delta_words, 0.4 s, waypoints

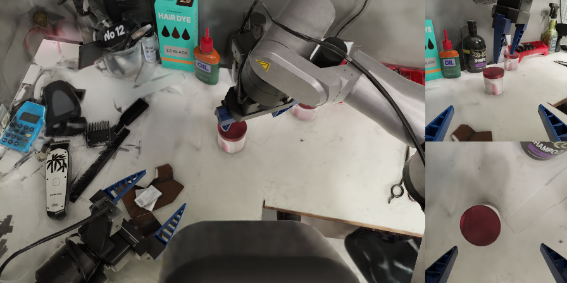R 81 756 474, -11 98 18, 93 4 35, 92. L -77 762 331, 66 0 75, 75 -1 -66, 90. Camera 857, 1 87 49, 100 -1 0

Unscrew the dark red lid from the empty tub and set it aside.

R left 34 down 1 away 10 tipnear 8 cw 3 tipright 5 close 1 L right 0 tipaway 0 close 1
